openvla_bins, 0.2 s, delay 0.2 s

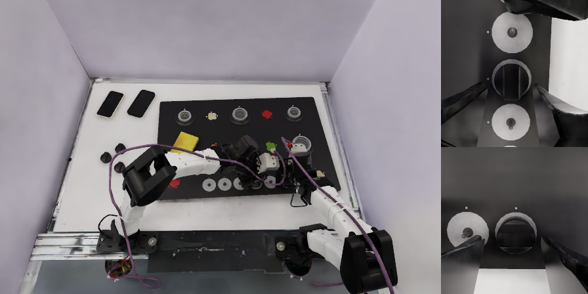R 253 118 1014, -6 -14 99, 100 -4 5, 63. L 131 117 1003, 69 33 64, 7 85 -52, 51. Camera 992, 2 -50 -87

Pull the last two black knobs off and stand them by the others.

128 128 128 128 128 128 188 128 128 128 128 128 128 153
